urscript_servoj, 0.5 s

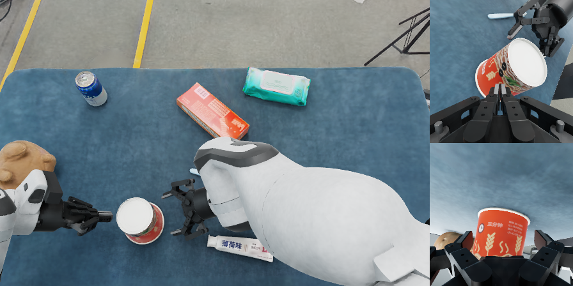R joints 18 20 12 -140 93 134 -33, 349 107 59, -14 79 -60, -94 -30 -18, 85. L joints 6 -1 19 -157 -54 124 62, 333 260 103, 8 -70 -71, -64 -58 51, 1. Camera 216 -6 859, 39 0 -92, 2 -100 1
servoj([0.3205, 0.3555, 0.2028, -2.4471, 1.6155, 2.3470, -0.5845]) # right
rq_move(0) # right
servoj([0.1132, -0.0120, 0.3235, -2.7440, -0.9418, 2.1659, 1.0883]) # left
rq_move(251) # left

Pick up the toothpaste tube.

servoj([0.3212, 0.0753, 0.1725, -2.5965, 1.1044, 2.4141, -1.0047]) # right
servoj([0.1333, -0.1298, 0.3732, -2.6298, -0.8250, 1.8727, 1.2353]) # left
rq_move(254) # left
